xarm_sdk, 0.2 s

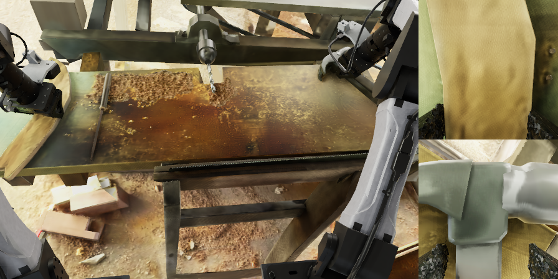R 525 -452 23, 36 6 -93, 50 -85 14, 64. L 421 335 14, 24 -6 -97, -22 -98 0, 61. Camera -68 3 569, 57 -7 -82, -8 -100 3
right.set_servo_cartesian([525.0, -452.0, 22.7, 171.4, -19.9, 33.4])
right.set_gripper_position(582)
left.set_servo_cartesian([421.2, 335.4, 14.3, 179.8, -14.4, -12.8])
left.set_gripper_position(552)

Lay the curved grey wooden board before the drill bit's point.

right.set_servo_cartesian([520.9, -449.8, 19.8, 172.6, -18.9, 32.5])
right.set_gripper_position(575)
left.set_servo_cartesian([420.1, 334.3, 15.5, 179.7, -14.0, -12.6])
left.set_gripper_position(186)
